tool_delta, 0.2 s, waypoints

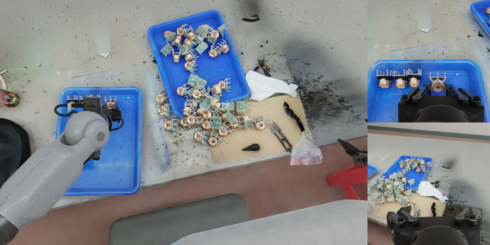R 408 881 274, -46 60 66, 83 2 56, 89. L -220 1079 413, -1 82 57, 100 1 1, 26. Camera 1116, 0 95 32, 100 0 0

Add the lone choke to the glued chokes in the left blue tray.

L499498504500500500486
